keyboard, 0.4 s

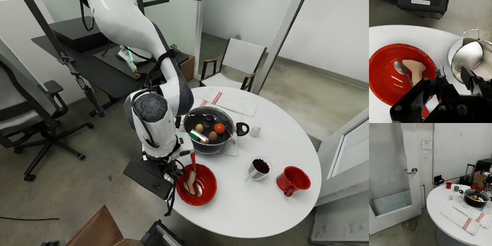R -56 527 210, 2 100 -1, -87 2 49, 30. Camera 631, 1 75 66, 100 -1 0

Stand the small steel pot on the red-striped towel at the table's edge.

> a1
